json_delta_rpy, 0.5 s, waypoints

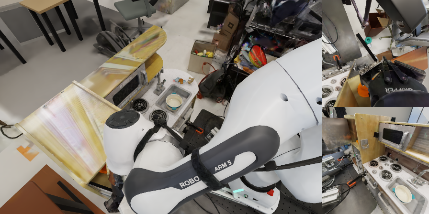R 311 386 413, -17 36 -92, 24 92 32, 0. Camera 197 365 1027, 34 -46 -82, -81 -59 0

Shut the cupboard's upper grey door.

{"arm": {"position": {"x": 1.5, "y": -14.8, "z": 0.2}, "rotation": {"roll": -1.6, "pitch": -3.6, "yaw": 0.5}}}
